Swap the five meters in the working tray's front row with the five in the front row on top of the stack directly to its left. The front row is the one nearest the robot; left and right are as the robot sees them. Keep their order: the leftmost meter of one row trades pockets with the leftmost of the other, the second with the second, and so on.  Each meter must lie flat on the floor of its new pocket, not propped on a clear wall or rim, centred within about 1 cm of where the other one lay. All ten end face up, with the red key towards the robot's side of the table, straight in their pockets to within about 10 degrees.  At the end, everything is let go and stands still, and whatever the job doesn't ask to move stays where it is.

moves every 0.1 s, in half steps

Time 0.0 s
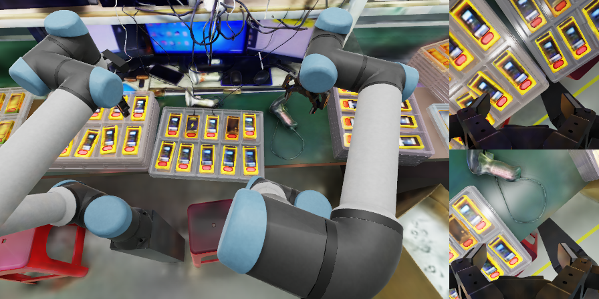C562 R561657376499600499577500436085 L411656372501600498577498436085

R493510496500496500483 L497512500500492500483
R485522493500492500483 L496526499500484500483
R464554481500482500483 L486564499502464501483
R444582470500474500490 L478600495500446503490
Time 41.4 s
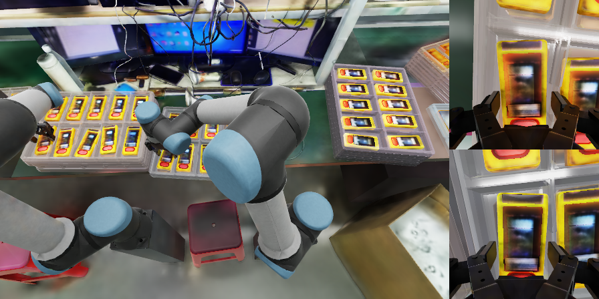C562 R438723363500600500599500483063 L317705372500600500599500511062

L496506499
R497500500500500500495 L496506499
R497500500500500500495 L494506498
R497500500500500500493 L494506498500500500494
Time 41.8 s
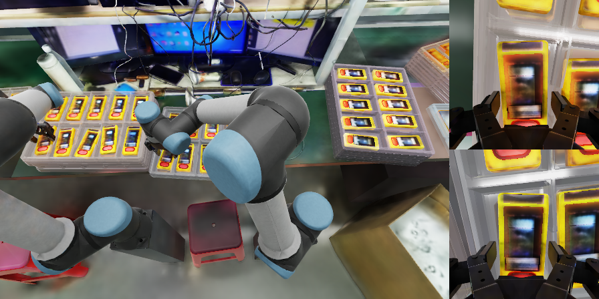C562 R438723364500600500599500483060 L317705372500600500599500511062

L496506499500500500494
R501494498500500500492 L496504499500500500488
R500494500500500500492 L497504497500500500488
R500496500502500501493 L497502497500498500492
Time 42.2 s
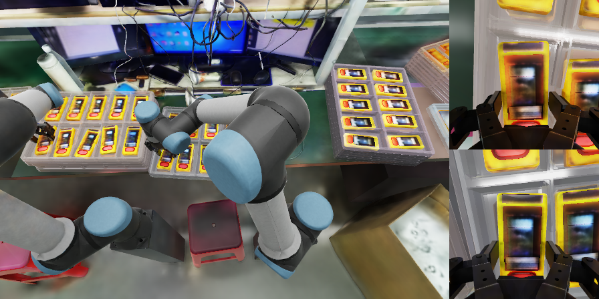C562 R438722364500600499599500483055 L317705372500600500599500511057

R501496498500500500494 L509492486500498500493
R501498498500500500495 L509494486498498499493
R501498498500500500495 L509494486498500499494
R500500500500500500495 L500500500500500500490
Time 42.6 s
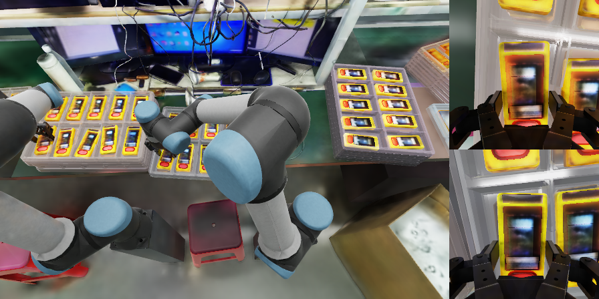C562 R438722364500600499599500483055 L317704372500600501599500511055

hold
L499500502
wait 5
R500496500500500500489 L499496502
R500492500 L499492502
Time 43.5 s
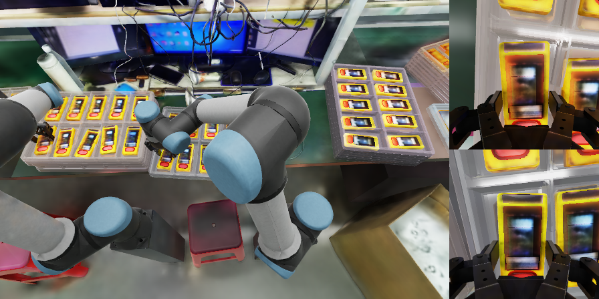C562 R438722364500600499599500483055 L317704372500600500599500511055

R500478500 L499478502
R500464500 L499466502
R500448500 L500450500
R499438502 L500440500
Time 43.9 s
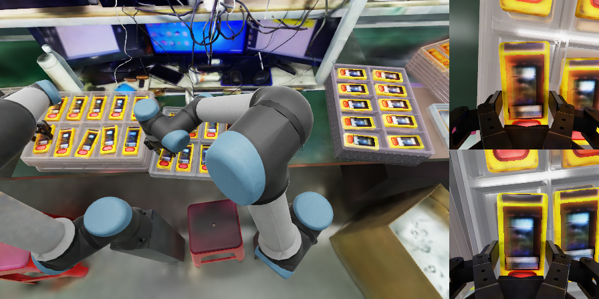C562 R438719363500600499599499483055 L317701372500600500599500511055

R499440502 L500442500
R499444502 L500446500
R509454508 L499452502
R518460512502498501490 L499456502
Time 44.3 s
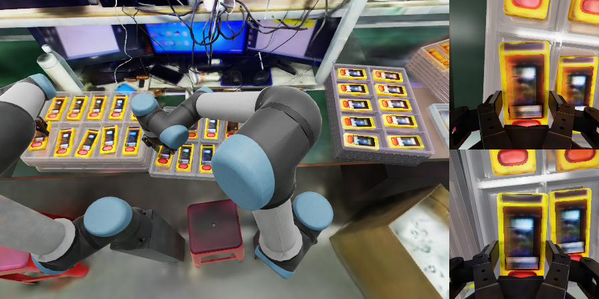C562 R438713364500600499599499483055 L317696372500600500599500511055

R551462529502494501490 L499466502
R580462544502492501490 L500476500
R620468565500488500490 L500484500
R650474579500488500490 L500488500
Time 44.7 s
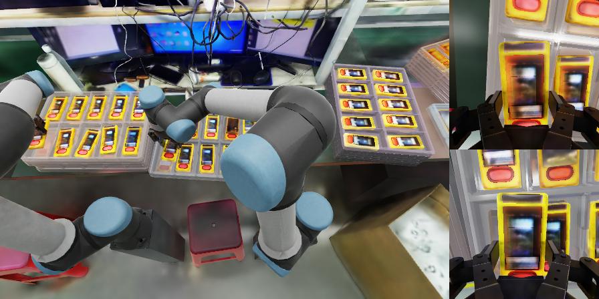C562 R447709369500600499599500487055 L317693372500600500599500511055

R659488583500488500490 L500490500
R659498580500488500490 L500492500
R630504565500490500490 L500494500
R603506551500490500490 L499496502
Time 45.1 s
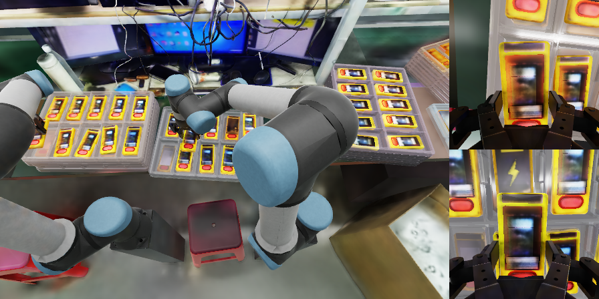C562 R465709378500600499600500492055 L317692372500600500599500511055

R567504532502494501490
R542502519
R522500511
R512498504
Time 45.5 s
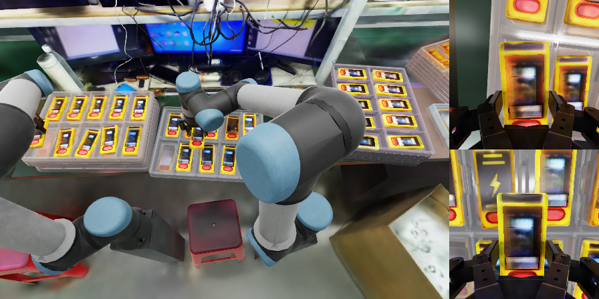C562 R471709381500600499600500494055 L317692372500600501599500511055

R506498502
hold
hold
hold
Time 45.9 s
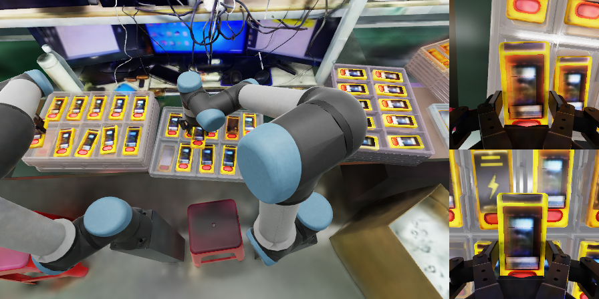C562 R472709381500600500600500494055 L317692372500600501599500511055

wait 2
R498508499
R497514497
R497526497
R497534497
R500536497
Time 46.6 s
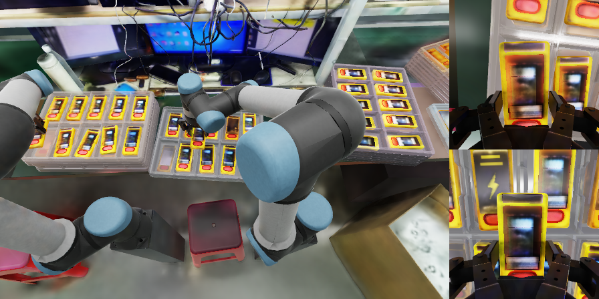C562 R471711381499600500600501494055 L317692372500600501599500511055

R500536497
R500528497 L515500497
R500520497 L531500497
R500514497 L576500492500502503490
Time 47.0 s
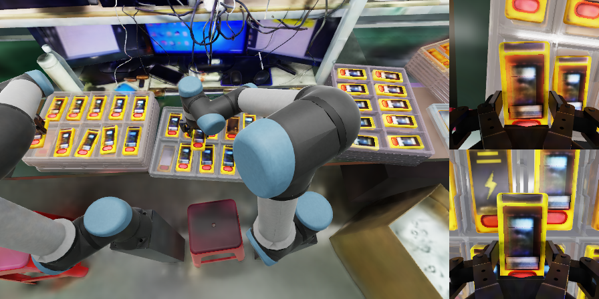C562 R471714381499600500600501494055 L318692372500600500599500512055

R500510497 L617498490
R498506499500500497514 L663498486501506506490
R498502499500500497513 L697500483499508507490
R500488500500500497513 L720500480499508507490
